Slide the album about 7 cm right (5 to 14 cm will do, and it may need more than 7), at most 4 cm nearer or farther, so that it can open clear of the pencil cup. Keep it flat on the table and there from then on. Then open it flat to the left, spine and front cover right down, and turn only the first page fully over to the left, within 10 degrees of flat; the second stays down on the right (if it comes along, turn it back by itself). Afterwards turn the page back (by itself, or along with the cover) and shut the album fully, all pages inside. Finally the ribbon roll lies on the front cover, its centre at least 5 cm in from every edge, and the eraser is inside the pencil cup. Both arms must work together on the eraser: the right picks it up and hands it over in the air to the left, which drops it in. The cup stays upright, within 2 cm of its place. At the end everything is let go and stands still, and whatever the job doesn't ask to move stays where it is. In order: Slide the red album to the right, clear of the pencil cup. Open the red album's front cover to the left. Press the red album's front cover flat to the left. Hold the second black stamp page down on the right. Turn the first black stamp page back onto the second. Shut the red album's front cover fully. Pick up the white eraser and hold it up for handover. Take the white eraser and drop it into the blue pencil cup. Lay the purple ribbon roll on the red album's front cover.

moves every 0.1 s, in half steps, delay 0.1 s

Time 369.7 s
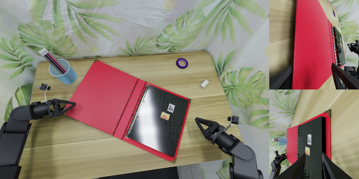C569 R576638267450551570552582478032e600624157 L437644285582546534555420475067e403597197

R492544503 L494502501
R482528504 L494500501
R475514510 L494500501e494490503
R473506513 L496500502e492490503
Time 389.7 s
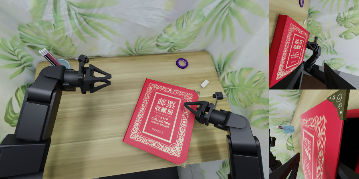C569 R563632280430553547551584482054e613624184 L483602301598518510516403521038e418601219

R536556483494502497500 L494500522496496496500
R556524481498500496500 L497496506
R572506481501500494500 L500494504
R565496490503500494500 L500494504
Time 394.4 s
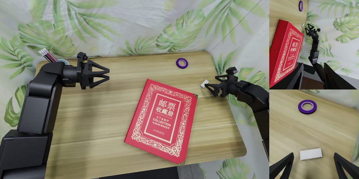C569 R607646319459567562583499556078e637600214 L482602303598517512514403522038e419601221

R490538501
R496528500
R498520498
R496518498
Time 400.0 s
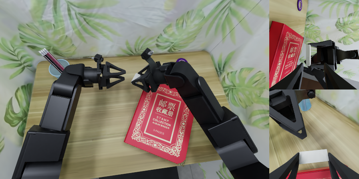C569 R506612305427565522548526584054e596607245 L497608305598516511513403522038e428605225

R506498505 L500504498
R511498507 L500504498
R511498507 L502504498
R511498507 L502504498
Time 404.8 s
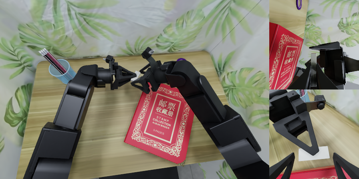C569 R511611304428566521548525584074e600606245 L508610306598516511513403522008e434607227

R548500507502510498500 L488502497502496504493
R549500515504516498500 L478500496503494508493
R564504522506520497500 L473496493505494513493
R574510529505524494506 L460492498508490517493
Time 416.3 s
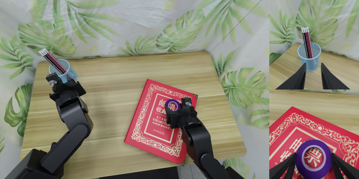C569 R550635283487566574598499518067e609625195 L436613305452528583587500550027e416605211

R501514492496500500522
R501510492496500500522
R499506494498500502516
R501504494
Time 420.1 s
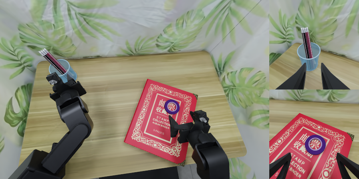C569 R552621271485560579598500519088e611625187 L436613305452528583587500550027e417606210

hold
hold
hold
hold
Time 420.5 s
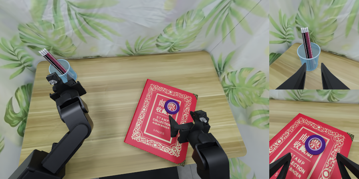C569 R552621271485560579598500519088e611625187 L436613305452528583587500550027e417606210

done
